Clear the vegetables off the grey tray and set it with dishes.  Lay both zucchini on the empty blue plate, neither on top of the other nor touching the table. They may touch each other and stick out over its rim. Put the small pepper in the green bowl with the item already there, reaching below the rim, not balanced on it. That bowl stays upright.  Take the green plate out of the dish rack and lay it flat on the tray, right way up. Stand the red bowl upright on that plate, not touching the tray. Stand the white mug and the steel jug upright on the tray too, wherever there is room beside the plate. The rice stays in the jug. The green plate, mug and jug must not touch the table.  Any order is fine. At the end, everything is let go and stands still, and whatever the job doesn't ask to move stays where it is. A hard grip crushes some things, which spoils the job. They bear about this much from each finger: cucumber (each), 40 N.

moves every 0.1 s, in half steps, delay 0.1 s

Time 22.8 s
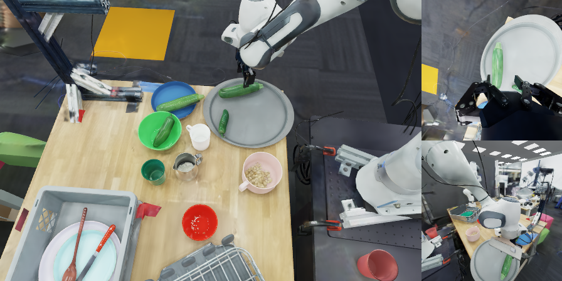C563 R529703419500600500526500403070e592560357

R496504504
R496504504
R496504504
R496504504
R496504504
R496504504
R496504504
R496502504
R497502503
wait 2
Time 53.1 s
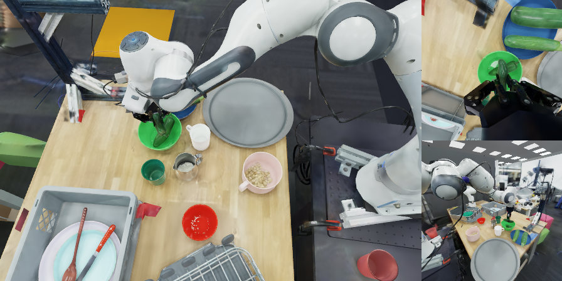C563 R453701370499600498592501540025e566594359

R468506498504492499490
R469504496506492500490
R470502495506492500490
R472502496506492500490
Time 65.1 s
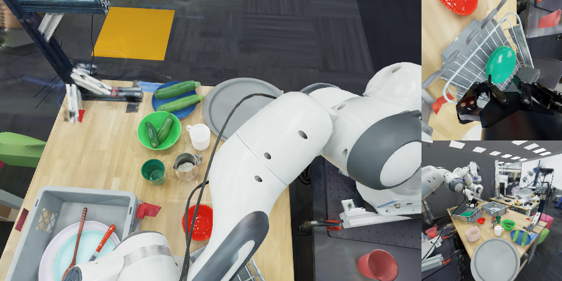C563 R493688232552584484580446475065e554593304

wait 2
R504524499
R509548495500502500500
R512572492500502500505
R512590492500502500505
R510592496
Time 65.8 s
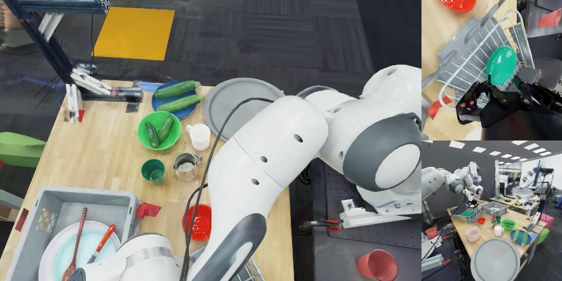C563 R495694231554583484579444475070e553596304

R509586497
R503570500501500507500
R500554503501498507500
R498540504501496507500
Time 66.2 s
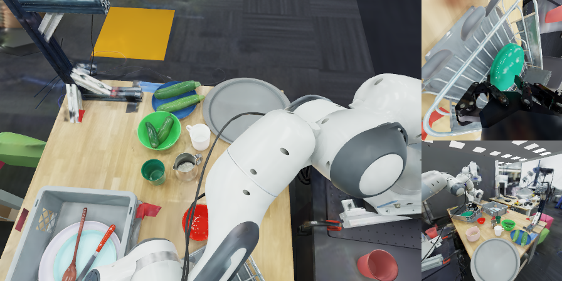C563 R497704230555582482577442474070e552600303

R498534507503496509500
R500526506503496509500
R504522504503496509500
R513518505503496509500
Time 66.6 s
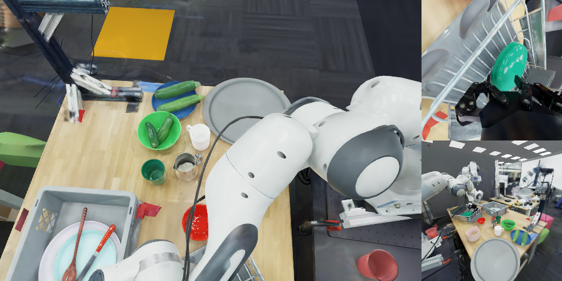C563 R498706229555582482577442474070e552602303

R518516502503496509500
R523514504503496509500
R524508505504496507500
R518502508504496507500
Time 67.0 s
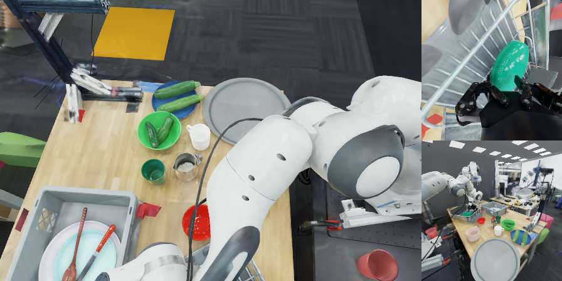C563 R500708228555582482578442474070e552601303

R512500510504496507500
R508500512504498507500
R507502513504498507500
R505502511503498506460
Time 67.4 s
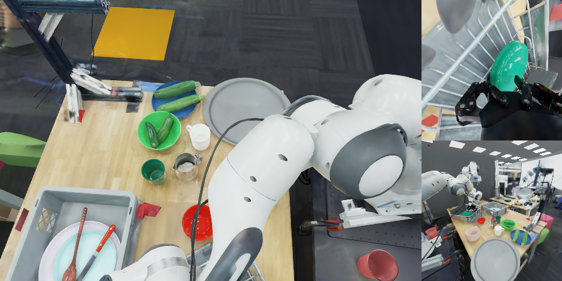C563 R501708228555582482578443474070e552600303

R505502511503498506460
R508504514503498506460
R517504512503496503460
R522508509503496500460
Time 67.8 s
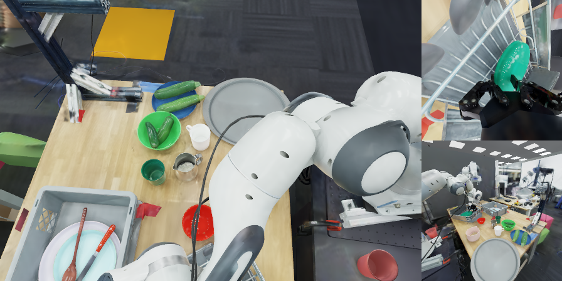C563 R499706228551584482580446474050e552598304

R521514508503496497460
R518518508503496497460
R515518508502496496460
R514520506502496496460
